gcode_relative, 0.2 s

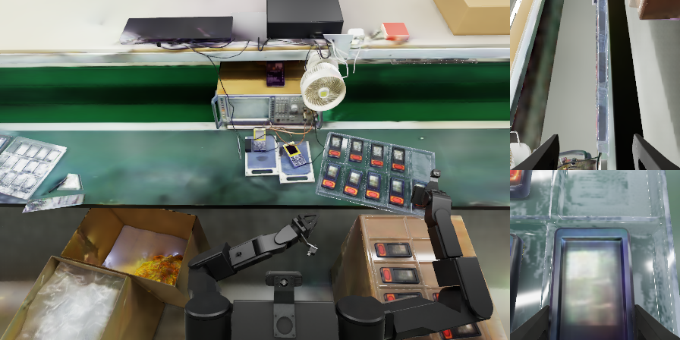R 495 -559 787, 61 -16 -77, -25 -97 0, 53. L 392 -142 779, 57 -82 0, 0 -1 -100, 49. Camera -123 48 1860, 56 3 -83, 2 -100 -3

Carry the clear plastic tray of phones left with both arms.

T1 G91 G1 X0.1 Y-0.3 Z-3.5 A0.0 B0.0 C0.0 S42.4
T2 G91 G1 X0.0 Y0.0 Z0.0 A0.0 B0.0 C0.0 S49.7
